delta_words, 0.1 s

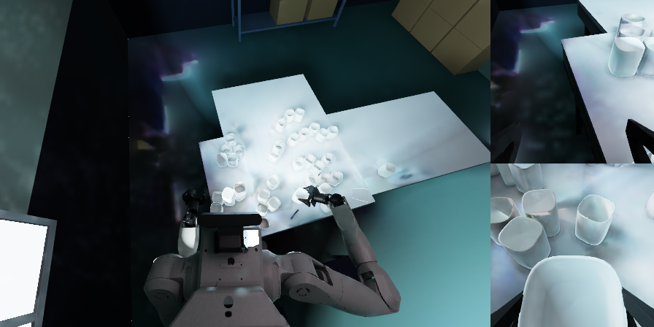R 366 1165 350, -73 59 36, 44 -1 90, 71. L -296 1172 377, -3 37 93, 100 2 3, 89. Camera 1348, 1 90 43, 100 -1 0

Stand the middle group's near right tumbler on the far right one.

R left 3 down 1 near 3 tipnear 1 ccw 1 close 8
